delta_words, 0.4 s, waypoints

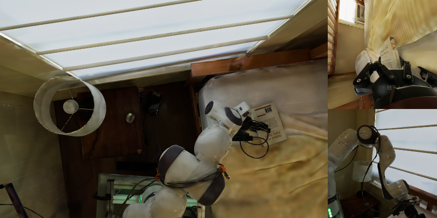R 496 1314 -47, 86 41 -32, -45 89 -6, 64. Camera 1348, 0 100 5, 100 0 0

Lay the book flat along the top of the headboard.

R left 5 up 13 away 3 tipnear 5 ccw 3 tipright 8 close 43
